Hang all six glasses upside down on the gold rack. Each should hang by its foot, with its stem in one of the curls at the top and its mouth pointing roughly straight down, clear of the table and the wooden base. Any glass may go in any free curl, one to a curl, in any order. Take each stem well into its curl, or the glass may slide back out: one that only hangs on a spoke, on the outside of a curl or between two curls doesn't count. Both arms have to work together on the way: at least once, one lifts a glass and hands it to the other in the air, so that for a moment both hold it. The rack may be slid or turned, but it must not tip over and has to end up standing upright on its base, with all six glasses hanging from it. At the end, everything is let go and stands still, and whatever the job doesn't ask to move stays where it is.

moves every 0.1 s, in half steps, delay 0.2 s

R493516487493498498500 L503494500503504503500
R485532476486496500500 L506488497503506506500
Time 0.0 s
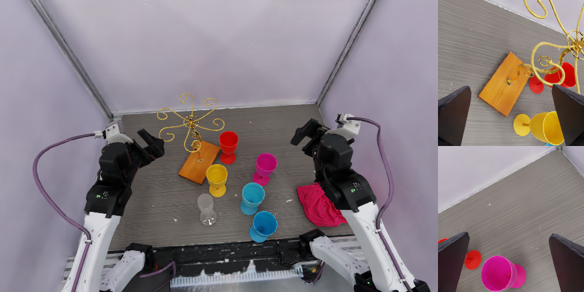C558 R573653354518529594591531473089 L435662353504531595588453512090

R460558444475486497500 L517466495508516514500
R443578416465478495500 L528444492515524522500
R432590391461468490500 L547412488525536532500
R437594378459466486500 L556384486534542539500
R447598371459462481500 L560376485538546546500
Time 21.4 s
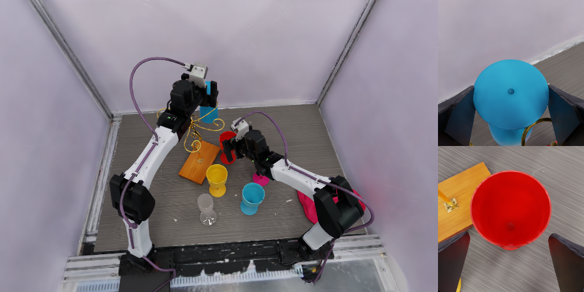C558 R513705381449546573581499558088 L481652413541512590591499458075

R501492507 L479492446
R498496513 L487488449501502501490
R492500518504500502500 L496476452507502499490
R488514525 L503478453509504497490
R482528528 L510476458509504497490
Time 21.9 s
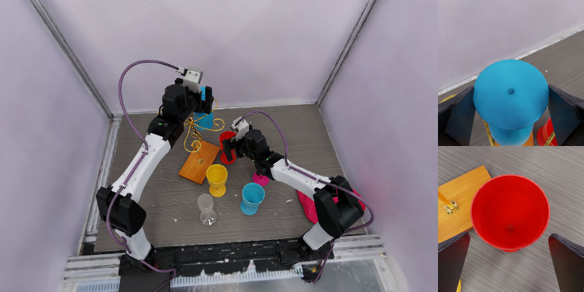C558 R513704382448544573582499558088 L477652403541516590591499458075

R482536528 L515476464509506497490
R482534528 L523476467509508497490
R484526526 L525478471509508497490
R484522526 L528480474509508497490
R485520522 L529480481509508497490
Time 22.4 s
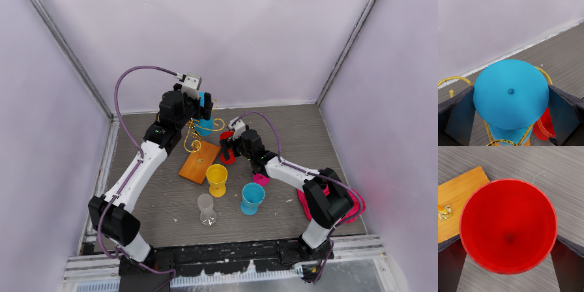C558 R510712386449546573582499558088 L479652398544516589590499456075

R488520520503500500500 L529478487509506497490
R493512513 L513478493509502497490
R494504508 L499478499507500496490
R497498506 L496478501507498496490
R498498504 L497478500507498496490
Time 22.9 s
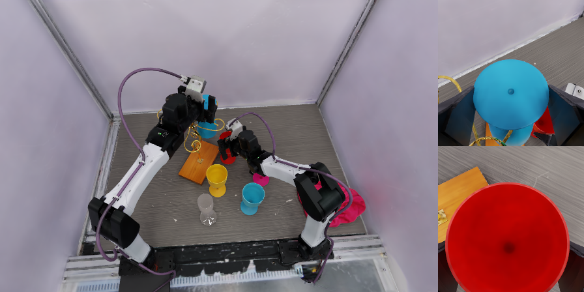C558 R508716389449545573582499558088 L482652396546515587589499453075

R498500504500500497472 L499478499507498496490
R499500501500500497472 L499478499507500496490
R499502501500500497479 L499478499507500496490
R500506497499498499481 L499478499507500496490
R500506497497498497481 L499480499506500497490
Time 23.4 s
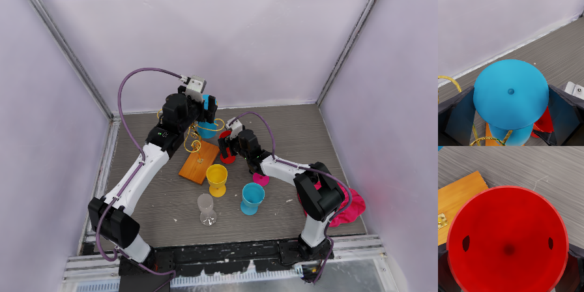C558 R508715390448544573582499558080 L482652396546515587589499453075

R500504497499498499481 L499482499
R501504499 L499488499
L500492500
hold
hold
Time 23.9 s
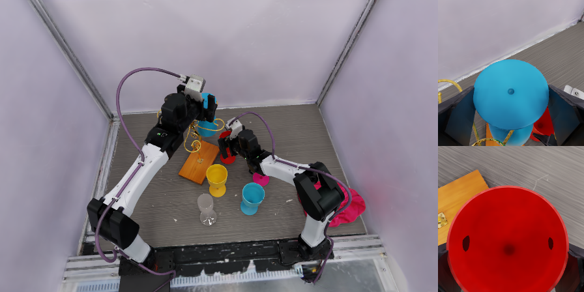C558 R508715390448545573582499558080 L482650396546513588589499453075

R502500496497500497490
R504498493496500496490
R504482493494498494490
R504466490494498494490
R517446492494496497490
R527426494
R547410500504498504490
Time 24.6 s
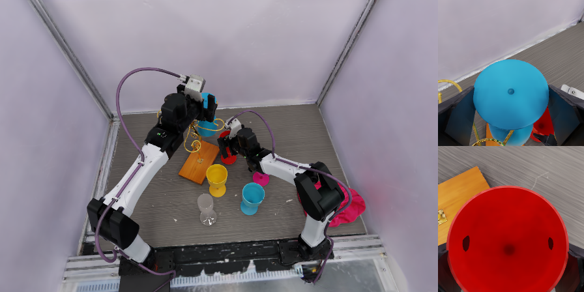C558 R508715389450549571581498559080 L482650396546513588589499453075

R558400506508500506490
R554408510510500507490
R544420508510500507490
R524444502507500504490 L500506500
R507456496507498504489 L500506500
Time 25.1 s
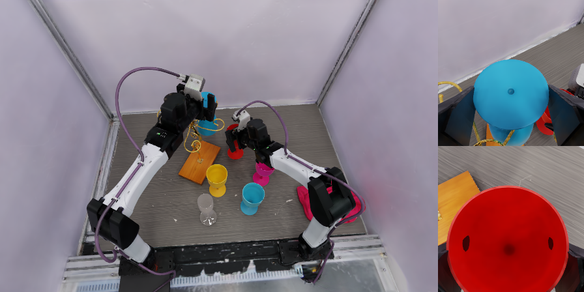C558 R518703392450548572582499557070 L482649396546512588589499453075

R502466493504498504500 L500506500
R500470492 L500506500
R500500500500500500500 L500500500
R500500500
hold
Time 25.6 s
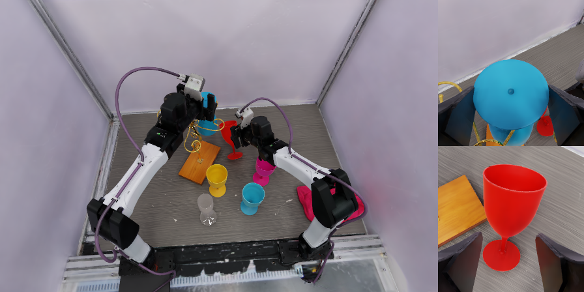C558 R519702392450547572582499558060 L482649396546512588589499453075

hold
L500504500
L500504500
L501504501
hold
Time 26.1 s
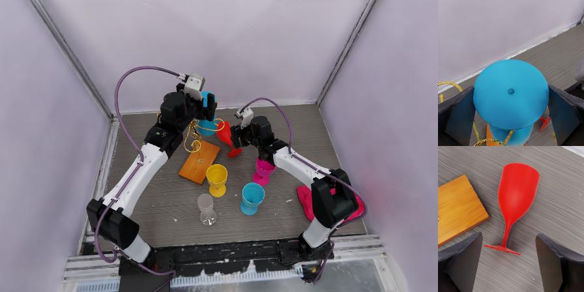C558 R519702392450547572582499558060 L482648396546512588589499453075

hold
hold
hold
hold
hold
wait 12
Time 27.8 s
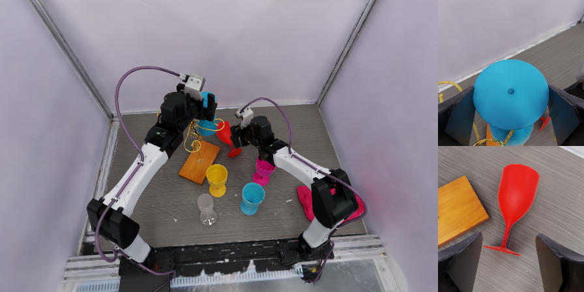C558 R519701392449547572582499558060 L482649396546512588589499453075

R499502499500500500528 L501508504
R499502499499500499528 L504516507501496501490
R501502499499500499521 L513506507503498500490
L520494506504500499490
L524498508503502500490
L528498506501502501490
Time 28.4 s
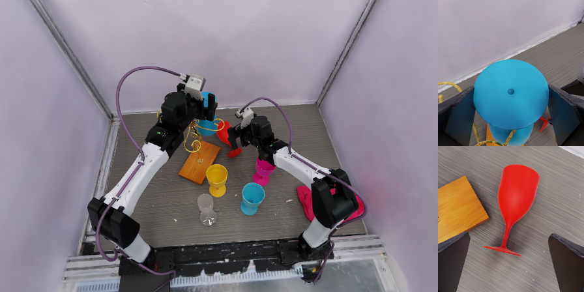C558 R519701392449547573582499558087 L483650397546513588589499454075

L527496508
L525498509501502501490
L521500513
L518504516
L509504519
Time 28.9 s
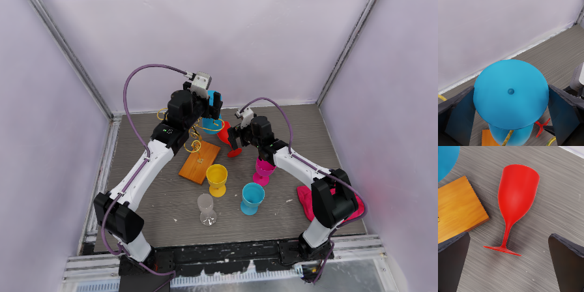C558 R519701392449547572582499558087 L488649399548512587587499452075

L499504520499496501490
L500504508499498501490
L507504496500502500490
R499512501491504503500 L504506493
R498526504482508504500 L504504493
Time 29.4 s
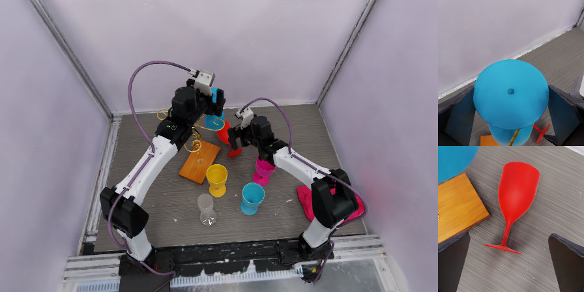C558 R519702392450548572582499558087 L490649402549512587587499451075

R497552517466518505500 L491504503499496501490
R494578531452526507500 L480502514499492501490
R492602541443532507500 L478502518499492501490
R498616541442534506500 L475502523499492501490
R499602540455530504500 L468510519497490503490
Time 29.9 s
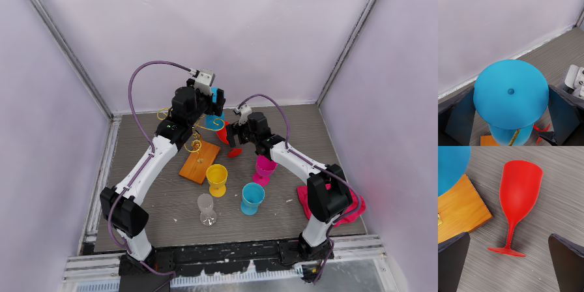C558 R516707396453557568585508552087 L490649402548511587587499451075

R496584542469524502500 L464518512496490504490
R495562535482516501500 L464512506499490501490
R492548530490512501500 L465506503501492501490
R500534517493508501500 L479506492500496500490
R503526509494508500500 L491508484497500500490
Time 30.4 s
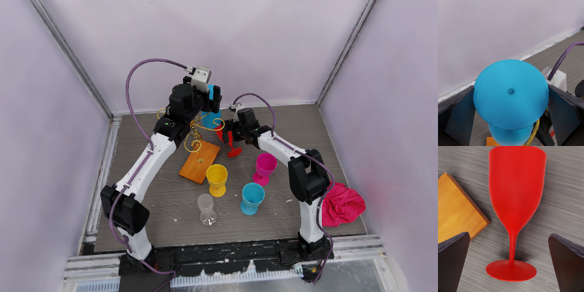C558 R513720403459568561589517542087 L485649405545511589589500455075

R503518509496506501500 L492502483
R503516509496506501500 L492496483
R501516507496506501500 L491496484
R503518506496506501500 L491496484
R504520504496506501500 L491496484
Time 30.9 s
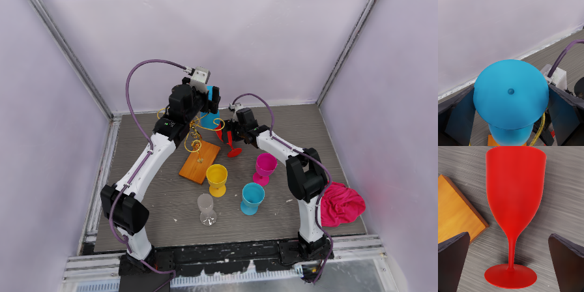C558 R513721404459568561590517541087 L485651405545513589589500455075

R506516503497506500500 L492492486
R504508502 L493490490
R503500503 L496492496
hold
L500506503
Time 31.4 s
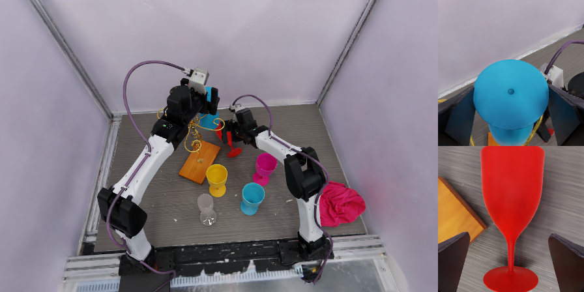C558 R513723404461569561591518538087 L484649403545512589589500455075

L501508504
L501508504
L501506504
L501506504
L500506503
L500506503
L500506503
L500506503
R497506508 L500504503
R492516518501502501500 L500504503
R485530528 L500504503
R481542538 L500504503
R479542539 L501504501
R478536538 L503504503
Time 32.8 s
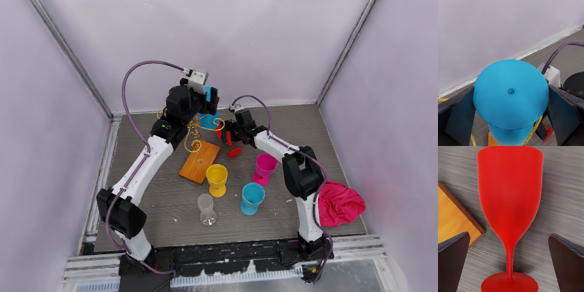C558 R511729407462570561591518537087 L484649403544512589589500455075

R476526536 L503504503
R476520536 L501504501
R476518536501500501500 L503504503
R478520532 L501504501
R480520525
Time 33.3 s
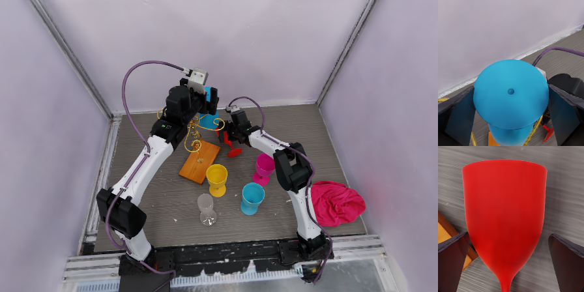C558 R508735414461569561591518537087 L484649403544512589589500455075

R484522515
R489516505
R492510500
R494506494
R496504493
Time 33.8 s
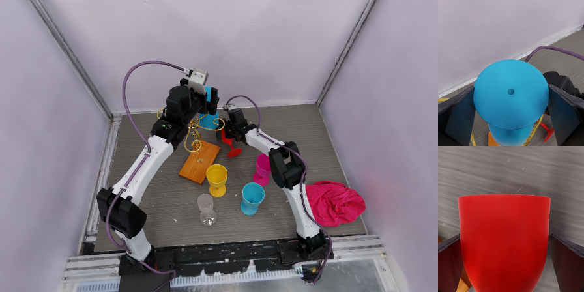C558 R506738418461568562591518537087 L484650403544512589589500455075

R496504493496500498472
R496504493496500498472
R496506493497500500479
R496506493497500500482
R497506494497500500482
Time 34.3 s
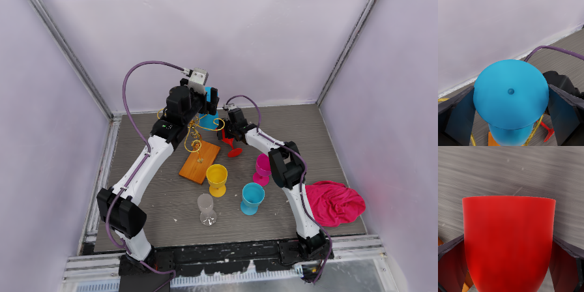C558 R506737418461568562591518537078 L484650403544512589589500455075

R499506496499500499482
R499506496
R500506497
R501504499 L500498503504500499490
R503504497 L500496503507500499490
R503502494496500498490 L498504504507500499490
R506498492 L499504501507500499490
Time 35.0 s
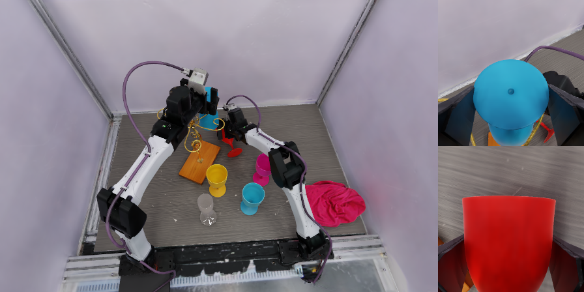C558 R506737418462568562591518536078 L484651404544512589589500455075

R507480490494498497490 L497502500
R506464489494498497490 L496500496
R514442492494496497490 L494494494504500499490
R521422499 L493490493
R535404511 L493494490500500500490
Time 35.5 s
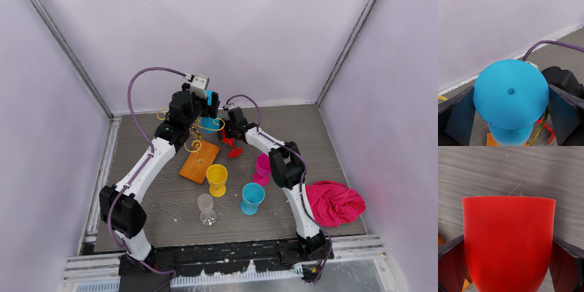C558 R507737416463572559592518536078 L485656405545511589589499455075

R546388520506496503490 L495496489499500501490
R560376528510496504490 L495494489
R563364534511496506490 L492494488
R550364532515494507490 L492494488
R533366529520494509490 L492494488
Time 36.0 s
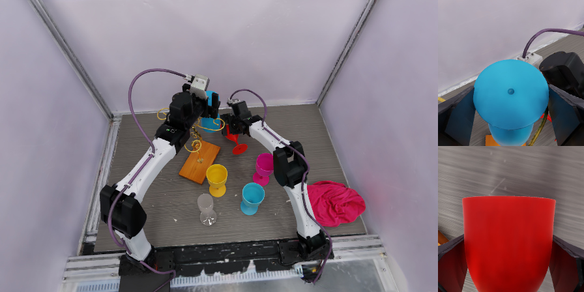C558 R517728420466575556593517532078 L485656405545511589589499455075

R515394516518492508490 L492494488
R503416503514492506490 L492494488
R496422501514490506490 L492494488
R496420504515492507490 L493492490
R496418507518492508490 L495490491
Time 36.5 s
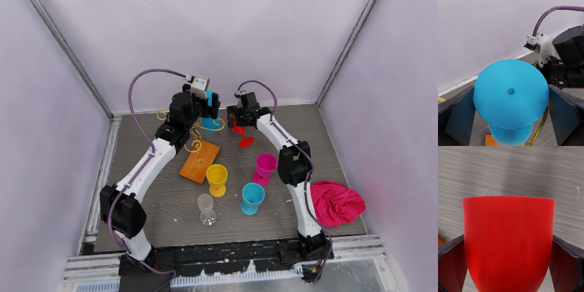C558 R520723422466575557593518532078 L485657404545512588589499455075

R496418510518492508490 L497484494
R497422508518494508490 L497484497
R498436510514496506490 L499486499
R501462510510498504490 L499490501
R503492509 L500492503
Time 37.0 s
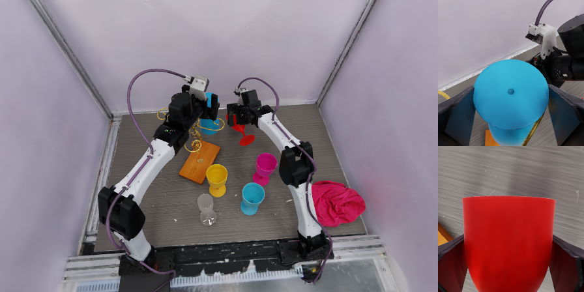C558 R519714422462571560592518536078 L484656403545513588589499454075

R501516504 L500492503
R500520500 L500492503
R497522500 L500492503
R499522499 L500494503
R499522499 L500494503
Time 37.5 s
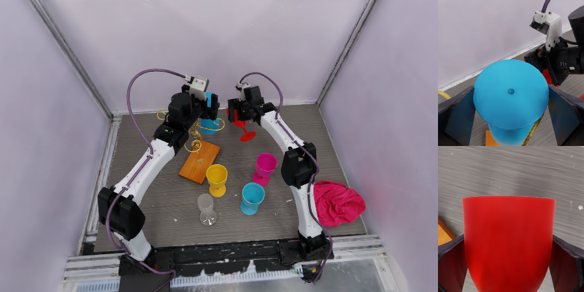C558 R520711423461568562591518537078 L484656403545513588589499454075

R500522497 L500494503
R500522497 L500494503
R500522497 L500494503
R500522497 L500494503
R500520497 L501494501
R499518499 L501494501
R499514499 L501494501
R499510499 L501494501
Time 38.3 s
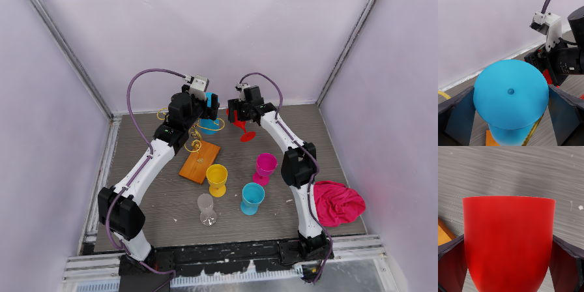C558 R520712423461568562591518537078 L484656403545513588589500454075

R499504499 L500494503
L501494501
hold
hold
L500506500
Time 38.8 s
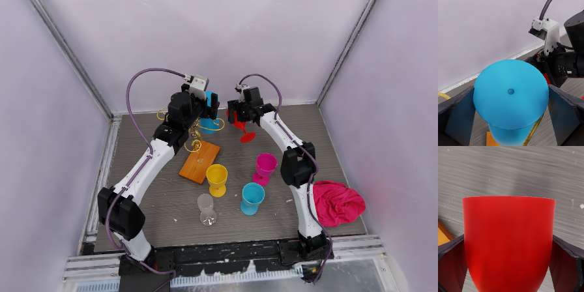C558 R520713423461569561591518537078 L484655403545511589589500455075

L500506500
R497490497497504508490 L500508500497500500514
R493484496494508517490 L500506500497500500514
R493464493488514534490 L500506500497500500513
R490442490485520548490 L500508500
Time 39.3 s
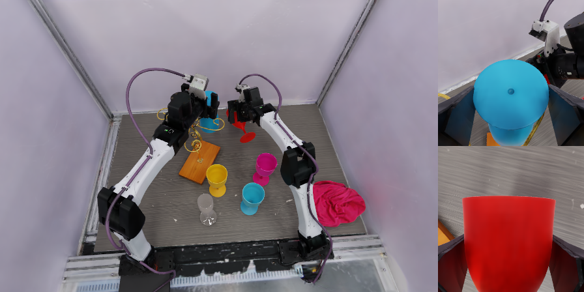C558 R519714423461569561591521535078 L484655403545511589589500455087

R497418489483524560490 L500506497494500503500
R504392490483526566490 L499506496490500504500
R506362489484526570490 L499480496491502505500
R502336490490526573490 L502464496490502507500
R498330483488524575490 L514452492500510514500
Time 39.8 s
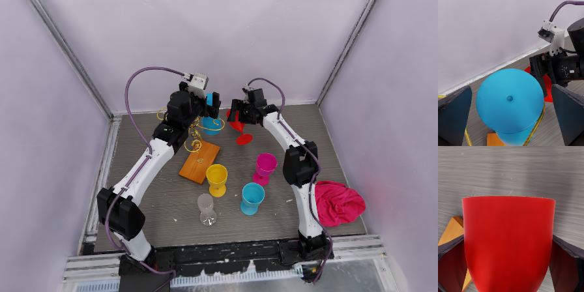C558 R519713420452567556586548517078 L484651403545510589589500455088

R496336476487520573490 L527460488507516521500
R496342473483518572490 L556490463522530537500
R501346472480516572490 L584508443534542550500
R502346468477514572490 L604520418548552559500
R505342462477510572490 L607506395559556560500
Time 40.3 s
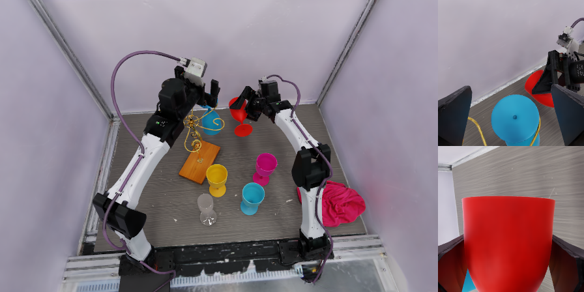C558 R519694418438553558563577496078 L487635400550502586585514450088

R507336458477508572490 L595488388574554554500
R507330452477506572490 L585478386581550550500
R508330445476502570490 L576484392586544548500
R507330438476498567490 L573494400588540546500
R505340432479492559490 L564508417584532542500
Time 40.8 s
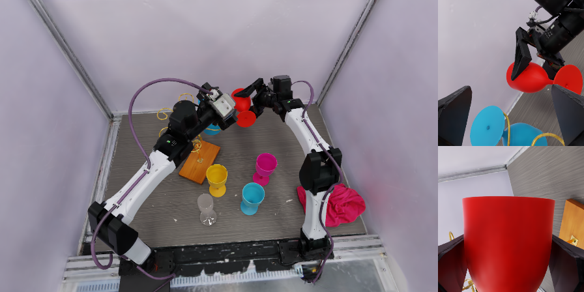C558 R519676413426538556529593476078 L505633381575494566556559442088

R502350426480488552490 L556518431580524540500
R499376432488488539490 L551524455563516531500
R500398439494488528490 L549526473549510525500
R503426456500492517490 L546522490528508518500
R506444469504496510490 L548534504510506513500
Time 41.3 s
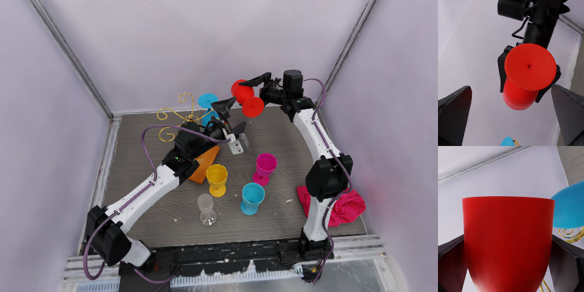C558 R518657405416523549504593463078 L515631368585484549534589471088

R508454476506498506490 L542550510497506511500
R506456478507498504490 L535544508496506510500
R509452478508498506490 L524530499496504507500
R508452476508498506490 L518520496497504506500
R508452476508498506490 L518520496497504506500
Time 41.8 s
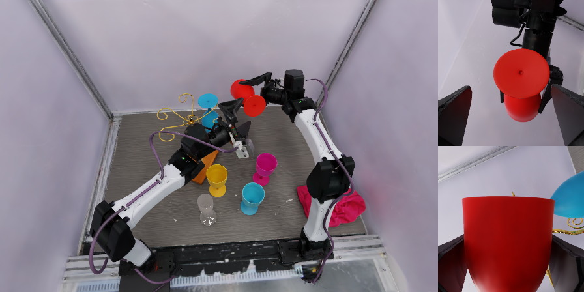C558 R518657404416523549503592461078 L519634370587485548531591473088

R508452479510498504490 L518522496496504504500
R506462486508498503490 L517522498496504504500
R504484496 L514522500496504504500
R501502504 L507518502
R498508507 L503510500
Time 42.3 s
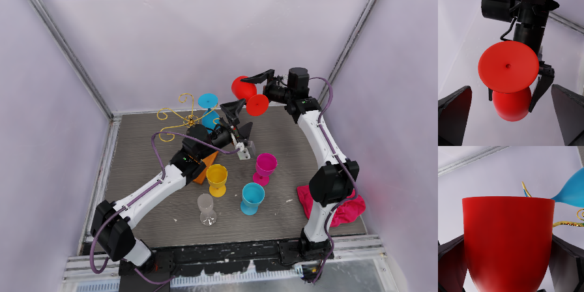C558 R519650400415518549501594466078 L521635369587486547529591472088

R498508507 L500504500
R498508507
R498508507
R498508507
R498508507
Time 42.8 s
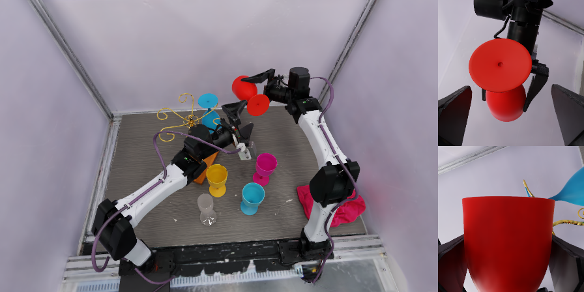C558 R519650400414518548501594466078 L521636369588487546528592471088

R498508507
R500508506
R498508504
R500506503
hold
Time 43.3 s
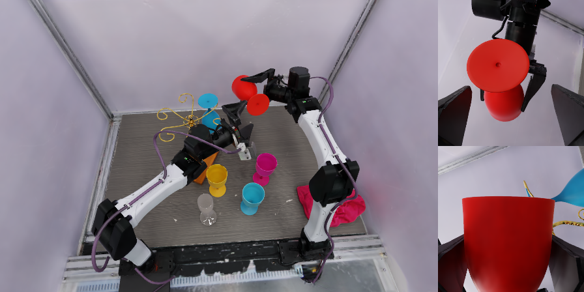C558 R519650401414518548501594465078 L521636369588488546528591471088

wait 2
L498502504494502500500
L497506511487504501500
L495498515487504498500
L492496521486502497500
L491498520492500497500
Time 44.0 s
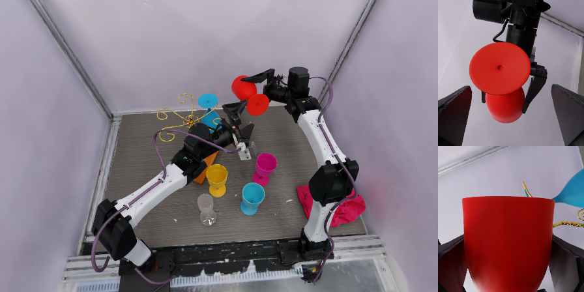C558 R519650401414519548501594465078 L522634369589488545528591469088

L494500514497498497500
L498506510
L498506510
L497506508
L497506508
L508510517496498501500
L519514526493496504500
L535510533494496503500
L546508534494496503500
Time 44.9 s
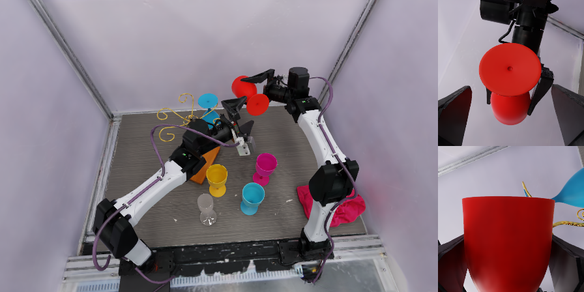C558 R519650401415519548501594465078 L522633371589488545529590468088

L545506529497496503500
L542504521
L524500511499498501500
L510494504501498499500
L501496501
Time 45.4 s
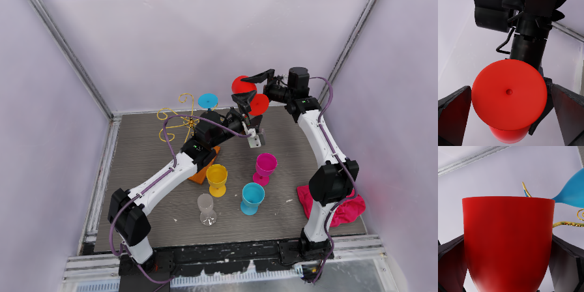C558 R519650401415519548501594465078 L530632377589489545528590467088

hold
L499498501501498499467
L499498501501498499467
L499498501501498499476
L499498501501498499481
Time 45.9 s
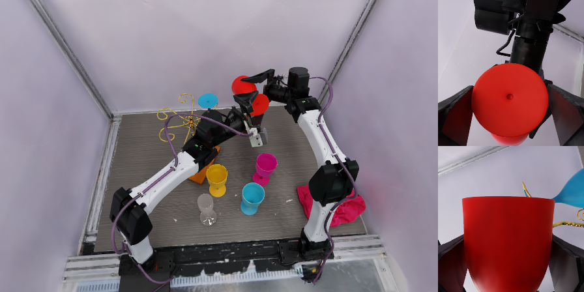C558 R519650401415519548501594465078 L530632377589488545528590468076

L499498501501498499481
L499498501501498499481
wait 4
R500500500500500500514
R500500500500500500511
R500500500500500500510
L501504499
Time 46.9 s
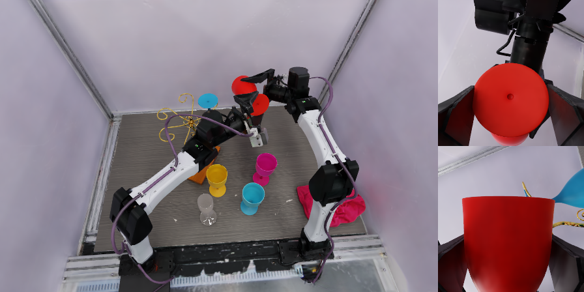C558 R519650401415519548501594465087 L530631377588487546530590469076

L501508499
L503508497
L501508499
L501506499
L503506497
R504506507497498500500 L503506497
